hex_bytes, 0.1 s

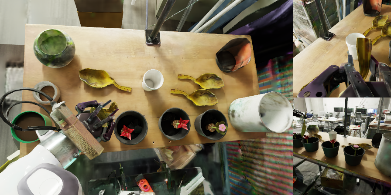R 6 576 62, 63 47 62, 66 11 -75, 28. Camera 842, 20 97 16, 98 -21 0

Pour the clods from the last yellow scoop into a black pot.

81D8038028167EC803FFE
